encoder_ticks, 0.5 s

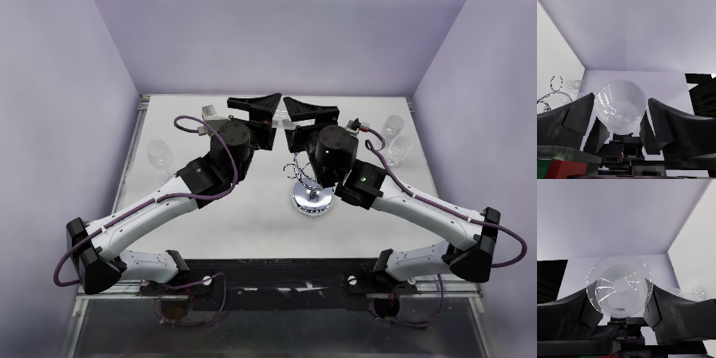R joints 59 73 70 0 48 91, 297 -11 421, 98 19 -5, -4 -2 -100, 68. L joints -54 68 68 -2 -38 -92, 299 30 420, 96 -28 -4, 4 -1 100, 86. Camera -203 58 957, 51 -3 -86, -1 -100 3
2719,2874,2848,2043,2594,3085,68,1434,2823,2816,2024,1618,997,86

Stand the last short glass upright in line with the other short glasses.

2719,2874,2848,2043,2594,3085,54,1434,2823,2817,2025,1618,998,55
